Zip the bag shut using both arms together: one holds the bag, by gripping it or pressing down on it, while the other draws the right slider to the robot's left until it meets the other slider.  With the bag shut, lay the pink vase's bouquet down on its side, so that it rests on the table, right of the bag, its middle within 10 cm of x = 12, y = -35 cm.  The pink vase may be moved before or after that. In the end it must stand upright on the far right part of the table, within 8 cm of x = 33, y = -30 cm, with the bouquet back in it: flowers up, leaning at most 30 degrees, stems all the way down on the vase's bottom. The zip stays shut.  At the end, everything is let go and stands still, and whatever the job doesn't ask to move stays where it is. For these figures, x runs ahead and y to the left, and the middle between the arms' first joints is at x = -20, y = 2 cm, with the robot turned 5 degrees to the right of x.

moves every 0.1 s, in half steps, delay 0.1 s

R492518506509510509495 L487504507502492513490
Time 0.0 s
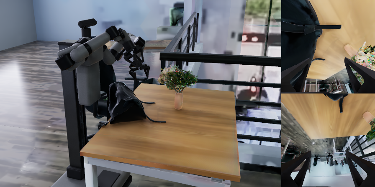C520 R497599652553583483536496593089e401585616 L501649738526596491585482549089e466593815

R484536509516518515495 L469510515506486528490
R477548512518520522491e479468505 L465510520506482533485
R475550513518520522495e477460506 L467508519508482531491
R478540511517522520492 L465508520508482531485
R481536514517522520495 L467506519506482533490
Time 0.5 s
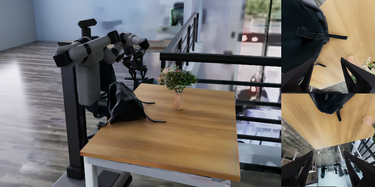C520 R494608653538592489552489585078e399581617 L494651742504600497580498560067e467591815

R477544516518520522491e492478506 L466504517506482533485
R478544518520520520494e489474508 L468506518505482531490
R481534511517522517491 L468506518505482531485
R484532509519524516495 L467506516506480533490
R479544512521522519492 L467504516506480533485
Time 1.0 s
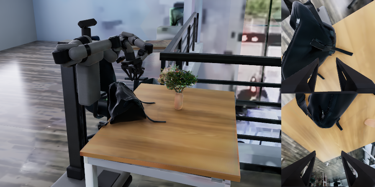C520 R489618657520598498570487570064e398578618 L486653747476597501567516573042e468590816

R478546514521522522495e496488505 L469504515505480531490
R479546515521522522491e497484507 L469504515505480531485
R487534509517522517494 L467504516503480532491
R487530509518522514491 L469502515503480532485e498482504
R481542514521522519495 L471502514503480532490e505462496
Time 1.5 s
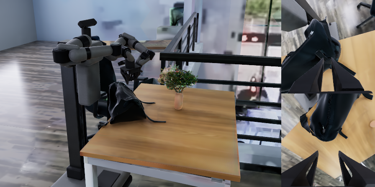C520 R484630660504599513584490553051e397578618 L477655751449586498545528584017e467592818

R481542511520522520492 L479496512505484524485
R487536509516518515495e502492506 L482498513505488521491
R490528510514514512500e500486507 L477500509502490520500e511466487
R500506503505508504500 L484500505501492514500e512468486
R505498504504506499494 L489502505502498506500
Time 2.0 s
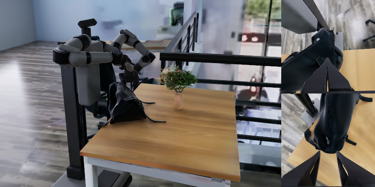C520 R479640663492596527592497538041e397578619 L473655753435575493528533590000e468585817

R497510507508506504494 L492502503
R493514507507506507500 L492502503
R495514504505506506500e504490505 L493500500
R496510505506506505500e502486506 L493500500
R502502503506506501500 L494500499e507490493
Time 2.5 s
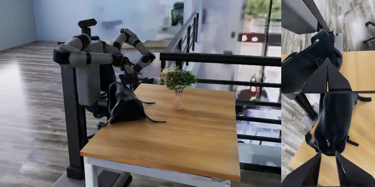C520 R478643664489594532595500533036e397578619 L472655754434575493527532591000e468583816

R504500502504504499500 Le507490493
R498506504505504504500
R498504501
hold
hold
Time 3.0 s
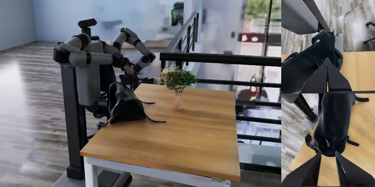C520 R478643664489593535596500530036e397577620 L472655754433574493526533591000e469582815

R500502503
R500502503
hold
hold
hold
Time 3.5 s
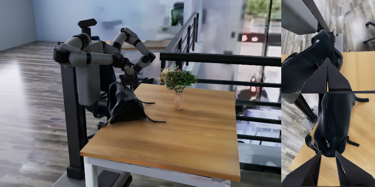C520 R478643664489593535596500530036e398577620 L472655754433574493527533591000e469582815

hold
R497524507 L499510496
R495550511 L499522491
R495564514 L495530489
R497560512 L496534491
R499546513 L497532492
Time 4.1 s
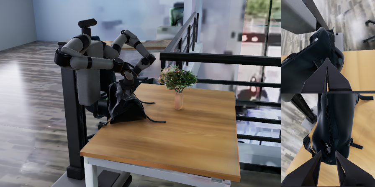C520 R477652666488593536596501529036e399581619 L472659753434575494529533590000e470586815

R498538511 L495530494
R501520504498500497464e507498503 L496528495
R503508500499500498464e505490504 L498526497
R508494494496500498479 L499526498
R508494494498500497483 L500528500
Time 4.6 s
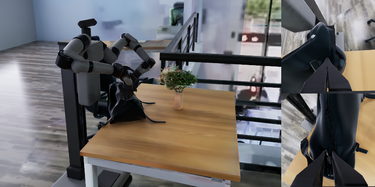C520 R475659669487592537596502529017e401584619 L471666751433574493528534590000e471592815

R502496513498500497483 L501520502
R497496534498498497483 L499516506
R493496559 L500514507
R488496575 L500512507e506494495
R490496569e520492508 L500512507e508492494
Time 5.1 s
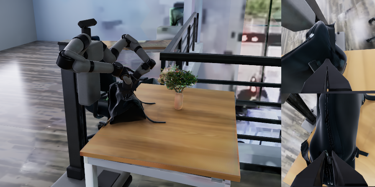C520 R474660675487593535596503528017e402584619 L471667750433574492528535589000e471594814

R490496569501498494490e526490508 L500512507
R492494570 L500512507
R494494566 L500512507
R492496570 L500512507
R489496574e544498513 L499512508
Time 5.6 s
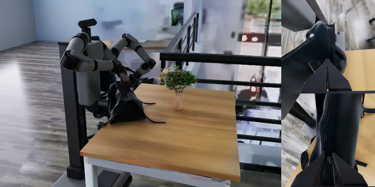C520 R470661691487593535596503528017e408585621 L472667750433574492528535589000e472592813

R492496570501496494490e545490514 L499512508
R494494566501496494490 L500512507
R492496570 L500512507e506494495
R492496567 L500512507e505494494
R492494570e556502523 L501512509
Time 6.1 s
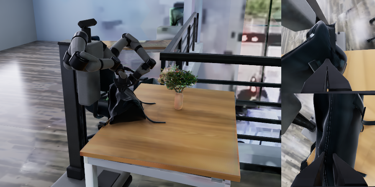C520 R465661707487593534596503529017e419587624 L472667750433574491527536589000e472592813

R489496574e564502530 L500512507
R495494568501498494490 L500512507
R492494567 L500512507
R489494574 L500512507
R493494572504498495490e562518542 L499512506
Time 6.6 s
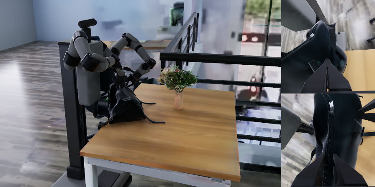C520 R461662722487593534596503528017e432591630 L472667750433574491527536589000e473591813

R494494566504496495490e555510542 L497512507
R495494555501496494490 L499512508
R496494550503498493490 L500514507
R498494541504498495490 L500514507e505494494
R500494534 L500514507e505494494
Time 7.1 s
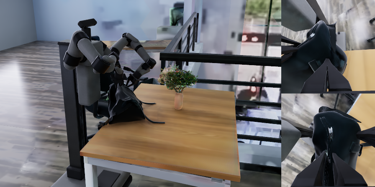C520 R458663734487593533596503529017e444596639 L472667750433574491527536589000e473591813

R502492530 L501514509507500500500
R503492525e518494519 L500512507
R504492522e515488517 L499512508
R504492519 L499512508
R504494519 L499512508
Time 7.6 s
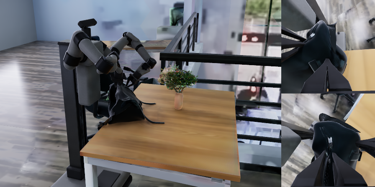C520 R457663739487593534596503529017e448597643 L472667750433574492528535589000e474589812

R504494519 L499512508
R504494519 L499512508
R505492514 L499512508
R505492511e506488505 L499512508
R507492510e505486504 L499512508
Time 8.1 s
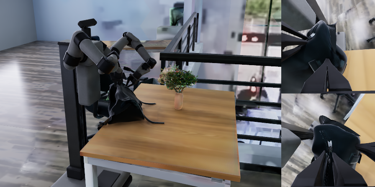C520 R457663740487593533596503529016e449598645 L472667750433574492528535589000e474589812

R505492511504498495490 L499512508
R505492511 L499512508
R505492511 L499512508
R507494510 L499512508
R506494508 L499512508
R506494508 L499512508
R506494508 L499512508
R506494508 L497512507
R506494508 L497512507
R506494508 L499512508
R506494508 L499512508
R506494508 L497512507
R506494508 L497512507
R508494514 L497512507
R511496519 L499512508
R511496522 L497512507
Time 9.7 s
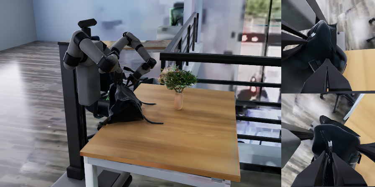C520 R457663741487594533596503529016e450597646 L472667750433574492528535589000e474589812

R511494519 L496512505
R511494515 L496512505
R509492513505500496490 L496510505
R509492513505500496490 L495510504
R509492513505500496490 L495510504
R509494513505500496490 L496512505
R509494513505500496490 L498512504
R509494513505500496490 L498512504
R509494513505500496490 L495510504
R509492513505500496490 L495510504
R509492513505500496490 L496512505
R509492513505500496490 L498512504
R509492513505500496490 L496510505
R506494508505500496514 L495496504
R504494505505500496509 L495482504
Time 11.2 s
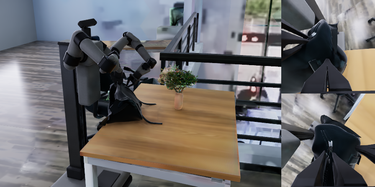C520 R457663742487594533596503529017e451597647 L472667751433574493528534590000e474589812

R505470494503500498508 L521470509503500490500
R502450476 L548464515502504479500
R500444456493500500500 L561460513500504473500
R491452440487498502500 L558464515500504473500
R489468451488498504500e469422478 L538478512502502482500
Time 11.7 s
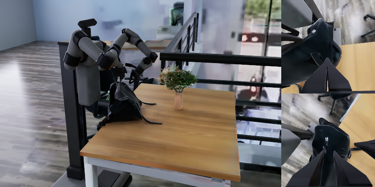C520 R460653740493593535595496530025e449591644 L479660753442581494533529590000e472583812

R500500500500500500500 L500500500500500500500
R500500500500500500500 L500500500500500500500
R495506514 L494506502
R493500497
R495500496
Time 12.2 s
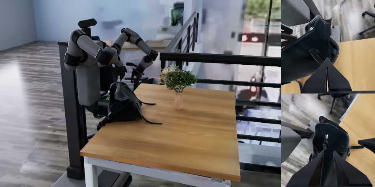C520 R460652740493593535595496531025e448586643 L481659754445583495534528590000e471582813

R495500496e498510497
R501498467 L510496503497500490514
R509496437e440446455 L521492505495500476510
R511498430e437436457 L524490502494502475508
R511496420490502503508 L531484495493502473511
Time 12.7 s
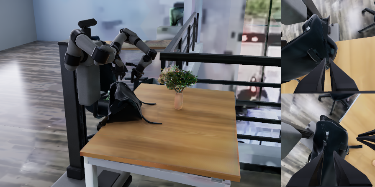C520 R462650735493593537594494533025e442581639 L482659755450586494536527589010e468582816

R504490420486498505508 L533484498492500471511
R509486417484498502506 L532482497492500471506
R509482420483496500507e432424495 L536478496492500471511
R507478421483494500506e430422502 L530486503494500472511
R512474415480496500500 L526488506496500474507
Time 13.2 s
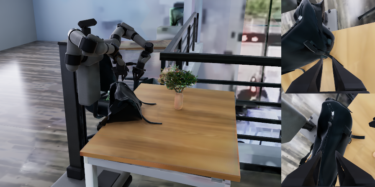C520 R463645719491596528592497539036e427567634 L489657756470595489542524587026e462572816

R522476415478498496507 L528484504494502472512
R526480417475496493507 L531486505493500470511
R523484429478498494504e460456516 L524488505494500475506
R524486431478498494508e465456523 L526486506494500475512e464472499
R533482429473496490508 L528486504494500472511e460476499
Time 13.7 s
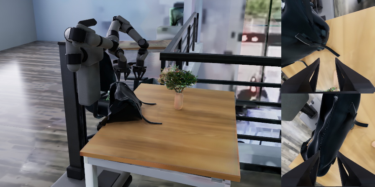C520 R469639703495599512589499545044e415555636 L495655758492598484547518586042e455559814

R532484438476498490505 L529484499494502475506
R529488437479498491508 L528484497491502474512
R531486431476496490508 L526490506493500473511
R529486435479500491505e480478517 L519490506495500476507
R524490434476498490508e478478518 L527486500493502473512
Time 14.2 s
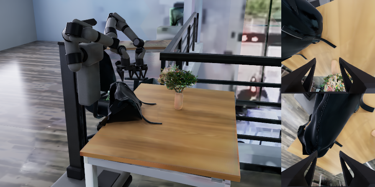C520 R477635690506600493586499551057e410549639 L500653759513597480551511585061e446554814

R522492425473496487508 L530488498491502470511
R517494441479496491505 L522490496494502477506
R509500434480496490507 L526490498493502473512
R509502420477492485506 L532492499491502467511
R501504440484498492500 L518494502495500479506
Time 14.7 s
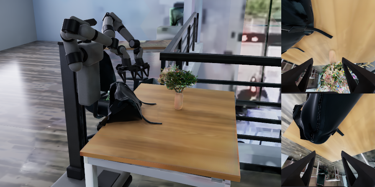C520 R482634676518595475581500558067e405546642 L507652760534590474554504584079e440553814

R499502451489492488500 L526494501492502479508
R497508445490480483500 L537498500488502469508
R486516429489478481506 L542512504482504468505e504528512
R485514432489476481506 L550522508480504472500e519540516
R481516432489476481506 L560522494478508469500
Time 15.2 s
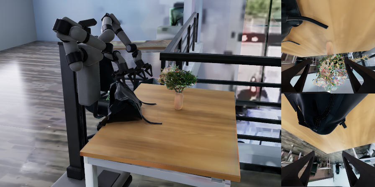C520 R482636662536588470570497572072e394547641 L515654763553577466555499584089e439556815

R477520430489478478500 L559524482477510468500
R473522428489478478505 L541546492477508475500
R471524429489478481500 L544550496477508475500
R482512451493490487500e449532490 L523530491487506485500
R483512448492490486500e447538489 L522530486487506485500
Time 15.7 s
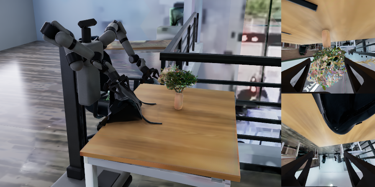C520 R476641649556578473549494587079e379551642 L529661762568553450559499581089e451569817

R475522442492482481500 L540524484481506474500
R467534455497490492500 L527528490487504485500
R477522448493490490506 L521530475490506493500
R479518444490480483506e466528497 L544522466488508487500
R473524446495492489500e469528498 L534516473490506490500
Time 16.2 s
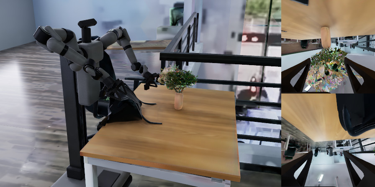C520 R473644639570568480532495595082e370557641 L538666759573538443562498578089e459581817

R470530452497494492500 L517522465492508496500
R482518461495486486500 L524516465493508493500
R475522449492488489500 L531512465491506491500
R478520469496496495500 L512508472495506496500
R485512476496496495506 L510508480498504497500
